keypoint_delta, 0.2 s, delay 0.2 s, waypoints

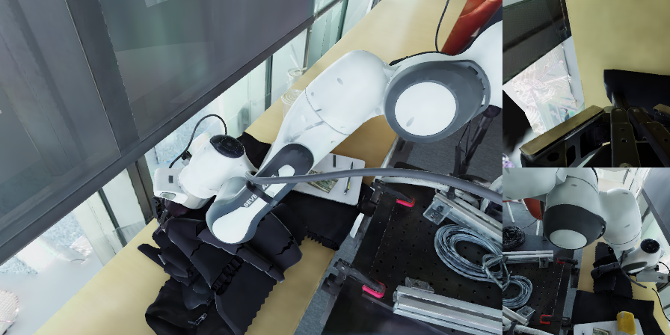R -234 726 525, -54 84 1, 69 46 -56, 0. Camera 747, 0 69 72, 100 0 0

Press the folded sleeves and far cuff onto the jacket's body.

R499501495503502496497498501
